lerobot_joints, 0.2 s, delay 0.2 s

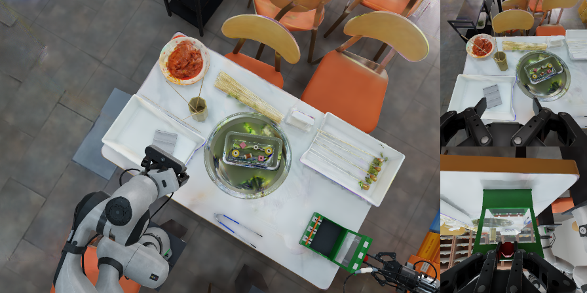R joints -34 34 -14 -100 41 73 25, 421 -471 179, -9 91 -41, -100 -9 3, 27. L joints 3 -64 6 -160 4 124 6, 350 331 402, 48 1 -88, 0 -100 -1, 90. Camera 352 144 1475, 12 8 -99, 52 -85 0
{"right_j1.pos": -33.9, "right_j2.pos": 34.3, "right_j3.pos": -14.4, "right_j4.pos": -99.8, "right_j5.pos": 41.0, "right_j6.pos": 72.5, "right_j7.pos": 25.4, "right_grip.pos": 30, "left_j1.pos": 2.9, "left_j2.pos": -63.8, "left_j3.pos": 6.0, "left_j4.pos": -159.9, "left_j5.pos": 3.7, "left_j6.pos": 124.3, "left_j7.pos": 5.6, "left_grip.pos": 100}

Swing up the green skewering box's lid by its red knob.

{"right_j1.pos": -35.2, "right_j2.pos": 38.1, "right_j3.pos": -14.3, "right_j4.pos": -96.1, "right_j5.pos": 42.2, "right_j6.pos": 72.9, "right_j7.pos": 23.7, "right_grip.pos": 28, "left_j1.pos": 2.9, "left_j2.pos": -63.8, "left_j3.pos": 6.0, "left_j4.pos": -159.9, "left_j5.pos": 3.7, "left_j6.pos": 124.3, "left_j7.pos": 5.6, "left_grip.pos": 100}
